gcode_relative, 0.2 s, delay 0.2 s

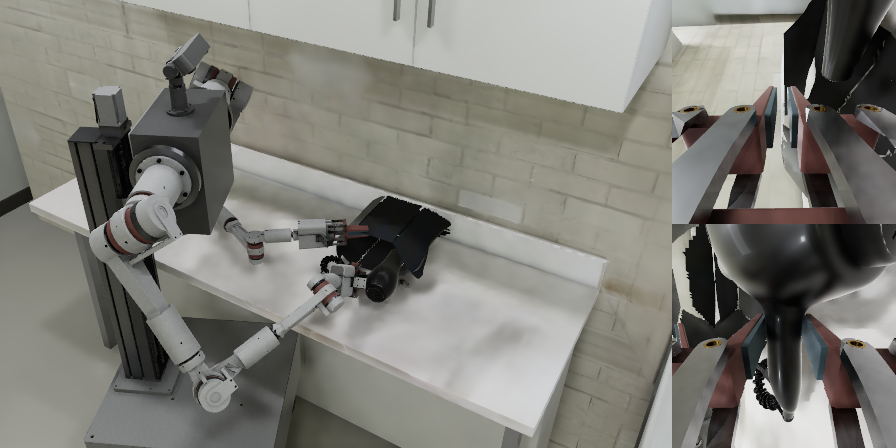R 451 27 54, 30 77 -57, -6 -58 -81, 32. L 447 146 140, 98 18 1, 1 3 -100, 9. Camera 539 -1497 1290, -9 82 -56, 99 10 0

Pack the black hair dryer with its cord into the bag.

T1 G91 G1 X3.1 Y6.0 Z0.2 A0.7 B0.3 C-1.4 S0.0
T2 G91 G1 X0.0 Y0.0 Z0.0 A0.1 B0.0 C0.1 S1.7
